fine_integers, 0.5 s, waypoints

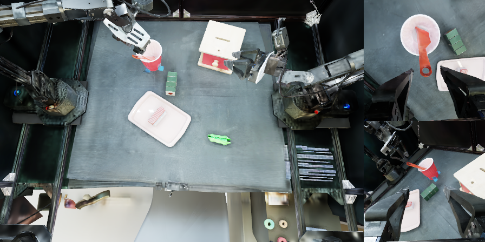R 64 -164 243, 46 86 -21, 71 -50 -49, 58. L 131 145 199, 17 -12 -98, -58 -82 1, 44. Camera -318 -24 836, 29 1 -96, 2 -100 -1
6420,-16418,24330,-18483,-5237,-10804,5820,13064,14504,19896,29147,-9240,3064,4360

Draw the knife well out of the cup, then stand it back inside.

6440,-16414,24324,-18479,-5247,-10822,5820,12890,14776,15735,29276,-8977,3010,4412
